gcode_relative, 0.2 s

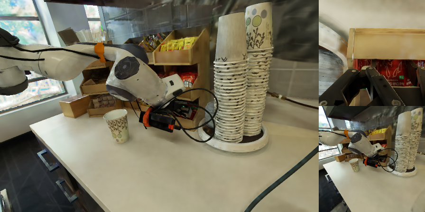R 680 -176 46, 70 3 -71, -4 100 0, 47. Camera 202 -516 338, 66 64 -38, 66 -74 -12

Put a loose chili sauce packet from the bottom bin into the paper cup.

G91 G1 X0.0 Y0.0 Z0.0 A0.0 B0.0 C0.0 S46.4
